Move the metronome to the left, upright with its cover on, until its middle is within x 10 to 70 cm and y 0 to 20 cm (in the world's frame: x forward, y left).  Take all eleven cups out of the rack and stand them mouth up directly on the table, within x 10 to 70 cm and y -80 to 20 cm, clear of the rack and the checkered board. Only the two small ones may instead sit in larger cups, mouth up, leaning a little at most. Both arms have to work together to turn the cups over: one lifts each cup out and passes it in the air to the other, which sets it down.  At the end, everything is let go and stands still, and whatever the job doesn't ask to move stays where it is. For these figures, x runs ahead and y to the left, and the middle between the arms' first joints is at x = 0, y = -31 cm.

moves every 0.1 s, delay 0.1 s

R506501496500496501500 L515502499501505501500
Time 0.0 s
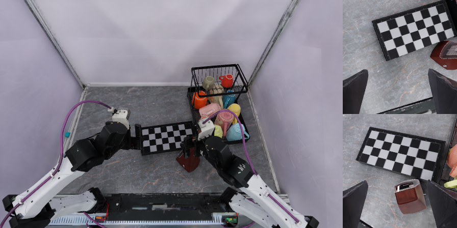C558 R521684338454542578588517544088 L461677338525562574597484481087

R513502492499493501500 L530504497503510501500
R517503490499492501500 L543508495503514503500
R518502488499491501500 L550509495504516503500
R513503486499490500500 L550509496505516502500
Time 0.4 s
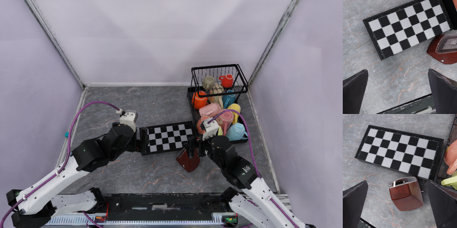C558 R525684337452542577587519545088 L468679336530564571595486472087

R507506489499491499500 L536504499505511501500
R510507488498492499500 L537503498505512500500
R514509488496492499500 L540503497505513500500
R522508487496493499500 L548506494505516501500
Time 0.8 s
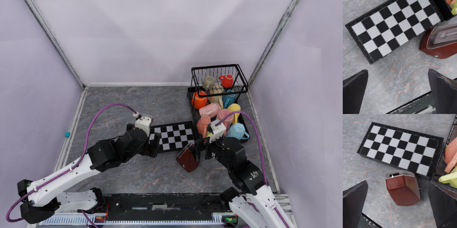C558 R530683334447541574585520549088 L479683334537564567591490460087

R515506488497493499500 L539504496504513500500
R518505493496495498500 L539502496504513500500
R523504499494499497500 L540500495504513499500
R535503506493504496500 L547501493504516499500
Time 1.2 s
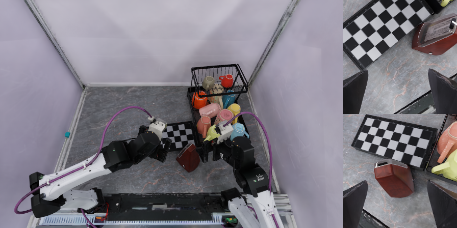C558 R537686333448545573585521548088 L489688332541566563586495449087

R530499507494504496500 L543498494503514498500
R524502508492502494500 L545495494504515497500
R521507510490501492500 L548492494504515497500
R521508512490503491500 L550493493504516497500
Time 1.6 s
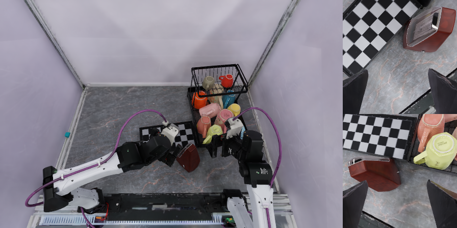C558 R549688337458553573591521537088 L499693330546568557578499438087

R525514519488507489500 L548496493503514498500
R525519523487511486500 L542498494503513498500
R520512519491509488500 L532492496503509497500
R519514522491511486500 L524488498503506495500
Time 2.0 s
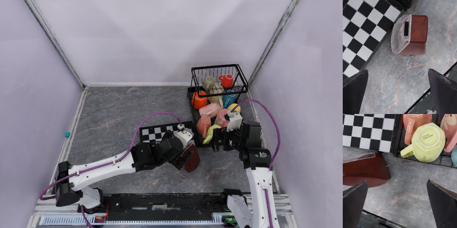C558 R555694343468567567594517528088 L510697328550570551570502429087

R516514522492512486500 L516485499502504494500
R514507520495511488500 L513484500502503494500
R512507521495511489500 L512484500502502494500
R512505521497511490500 L512484501502502494500
